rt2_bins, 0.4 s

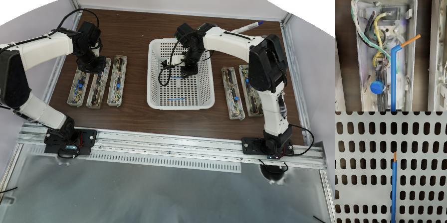R 312 -55 37, -2 20 -98, 100 7 -1, 23. L 286 321 65, 20 0 -98, -3 -100 0, 3. Camera -201 4 776, 40 1 -92, 5 -100 1

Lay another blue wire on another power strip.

0 128 129 121 128 128 128 188 128 128 122 128 128 128 255
